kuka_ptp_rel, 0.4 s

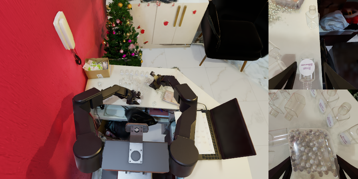R joints -67 17 97 -30 -65 38 16, 630 -125 30, 35 51 -79, 85 -53 3, 73. L joints 60 -22 -89 64 45 -44 -11, 448 -13 46, -5 -74 -67, -100 9 -2, 48. Camera -93 6 1211, 48 1 -88, 4 -100 1

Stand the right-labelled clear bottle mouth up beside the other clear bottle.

R: PTP_REL {A1 -1.43, A2 6.66, A3 -5.74, A4 -9.57, A5 -1.78, A6 -3.21, A7 8.31}
R: GRIP(68.3)
L: PTP_REL {A1 -3.52, A2 -0.57, A3 2.20, A4 -4.48, A5 -6.33, A6 -2.11, A7 16.71}
